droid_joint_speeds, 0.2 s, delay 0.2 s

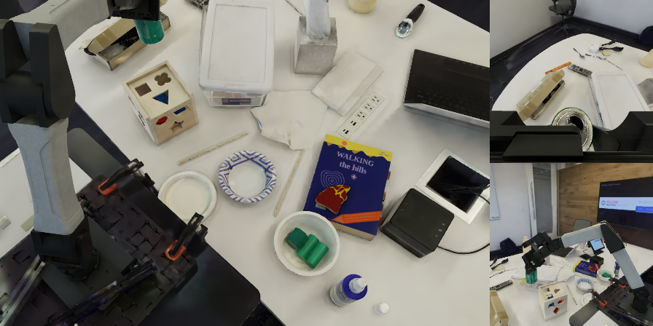R joints 33 125 102 -17 0 0, 490 314 279, 66 42 -63, 54 -84 0, 63. Camera 86 -343 932, 34 29 -89, 65 -76 0

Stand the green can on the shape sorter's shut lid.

[-0.10, -0.77, -1.15, 0.43, -0.03, -0.06, 0.20]
